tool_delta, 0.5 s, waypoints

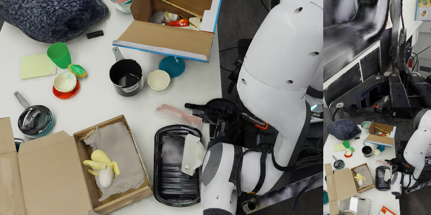R 167 819 362, 17 46 87, 7 -89 46, 10. Camera 854, -3 89 46, 100 3 0

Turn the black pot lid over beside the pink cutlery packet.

R559560493491535485491
